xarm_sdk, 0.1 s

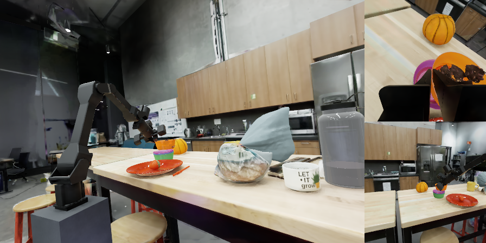R 537 76 120, 78 9 -61, 31 -91 26, 2. Camera -300 -549 191, 89 46 3, 46 -88 -11
arm.set_servo_cartesian([537.5, 76.3, 119.8, 157.0, -48.1, 36.4])
arm.set_gripper_position(16)

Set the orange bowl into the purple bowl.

arm.set_servo_cartesian([543.0, 101.9, 119.0, 157.0, -48.2, 40.6])
arm.set_gripper_position(0)
